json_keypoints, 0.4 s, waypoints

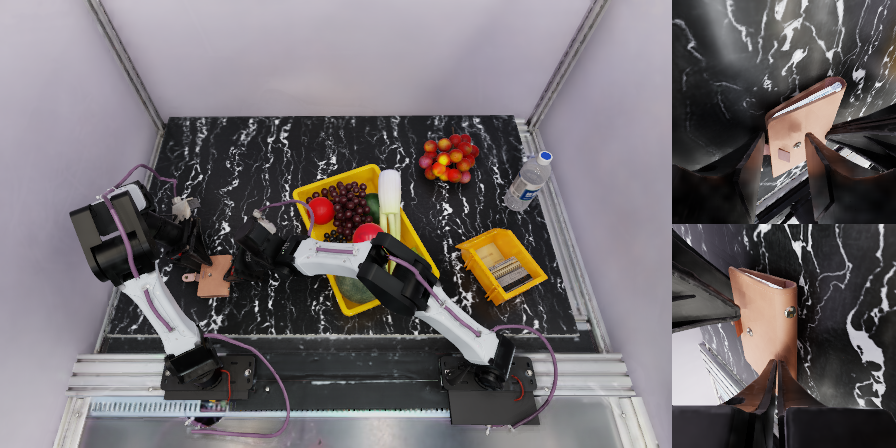R 229 289 28, 23 71 -66, 1 -68 -73, 0. L 267 361 23, 1 -57 -82, 2 -82 57, 33. Camera -172 14 963, 50 1 -86, 0 -100 -1
{"right": {"points": [201.4, 203.5, 106.7, 229.3, 296.0, 34.8, 229.5, 282.4, 20.2]}, "left": {"points": [265.8, 430.4, 121.6, 267.2, 339.7, 38.7, 266.0, 383.1, 8.2]}}

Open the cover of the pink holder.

{"right": {"points": [200.3, 198.7, 104.7, 228.5, 287.7, 28.6, 228.4, 273.5, 14.6]}, "left": {"points": [262.8, 418.1, 140.0, 264.9, 328.0, 56.6, 263.2, 370.7, 26.7]}}
